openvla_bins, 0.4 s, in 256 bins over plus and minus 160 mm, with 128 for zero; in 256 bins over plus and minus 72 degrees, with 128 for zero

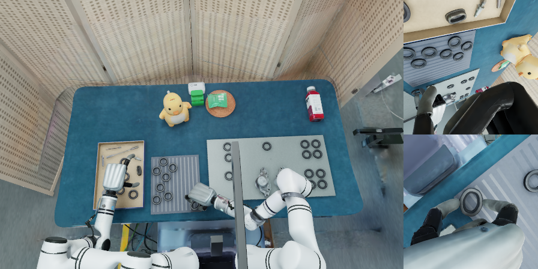R -26 309 1265, -15 54 83, -82 -54 20, 37, tips 23 97 117, 18 128 142, -2 80 88, -16 86 79, -35 85 78. L -283 147 1190, 59 -15 79, -16 -98 -7, 102, tips -9 63 143, -4 154 153, 10 74 84, 22 85 73, 39 88 65. Camera 1342, 0 -36 -93

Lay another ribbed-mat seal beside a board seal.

172 92 123 128 134 143 82 128 128 128 128 128 128 128 128 128 128 128 128 128 128 128 128 128 128 128 128 128 255 128 128 128 128 128 128 128 128 128 128 128 128 128 128 128
